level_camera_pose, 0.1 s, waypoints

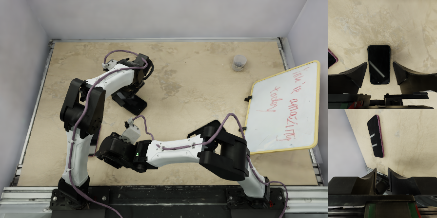R -221 887 297, -57 68 46, 67 71 -22, 34. L -163 922 575, -45 82 34, 61 1 79, 87. Camera 957, 0 88 48, 100 0 0
R445722324443568546567571478034 L459730394455582534561501579087

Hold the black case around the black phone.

R445722324443568546567571477034 L459734393455583534562501579088
